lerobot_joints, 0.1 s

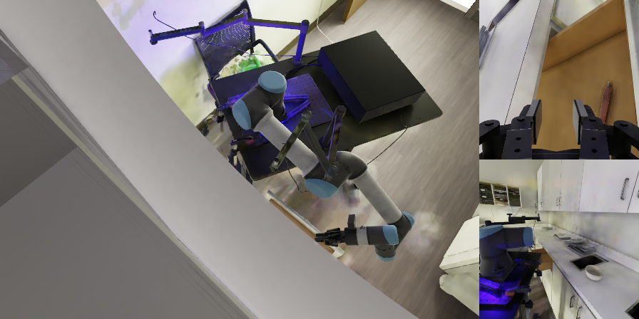R joints -245 -191 -16 59 -55 32, 19 608 227, 82 -38 -43, -57 -41 -71, 28. Camera 447 748 1608, -16 -40 -90, -93 37 0
{"j1.pos": -244.8, "j2.pos": -191.3, "j3.pos": -16.1, "j4.pos": 59.3, "j5.pos": -54.7, "j6.pos": 32.2, "grip.pos": 33}

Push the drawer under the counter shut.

{"j1.pos": -235.9, "j2.pos": -193.2, "j3.pos": -15.9, "j4.pos": 55.8, "j5.pos": -55.8, "j6.pos": 51.1, "grip.pos": 33}
